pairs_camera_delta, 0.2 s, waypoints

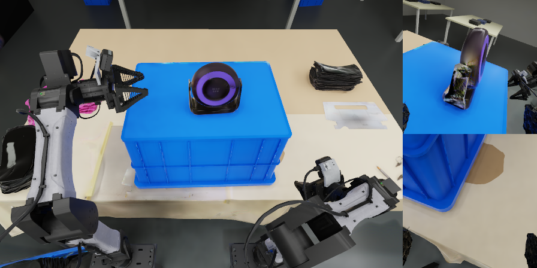R 359 153 735, -27 -17 95, 93 -30 21, 93. L -158 -131 577, 95 -20 24, 31 62 -72, 93. Camera 849, 1 -57 -82

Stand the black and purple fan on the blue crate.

R: position x=+0 y=+0 z=+0 grip=+1 | L: position x=-9 y=-10 z=-8 rotation rx=+7.8 ry=-4.6 rz=-1.0 grip=+1
